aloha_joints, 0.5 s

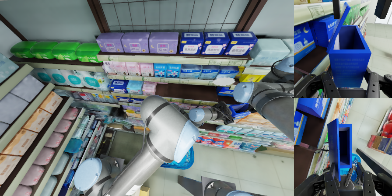R joints -88 -91 -116 -62 87 70, 461 -434 157, 1 -5 -100, -94 -35 0, 50. L joints -131 -147 -91 31 65 11, 466 -419 49, 34 -85 -41, -93 -37 0, 63. Camera 68 1 765, 53 18 -83, 19 -98 -10
[-2.279, -2.573, -1.581, 0.539, 1.140, 0.195, 0.72, -1.534, -1.584, -2.033, -1.082, 1.524, 1.229, 0.57]

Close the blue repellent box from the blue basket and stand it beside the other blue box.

[-2.279, -2.573, -1.581, 0.539, 1.140, 0.195, 0.27, -1.543, -1.574, -2.074, -1.041, 1.525, 1.220, 0.52]
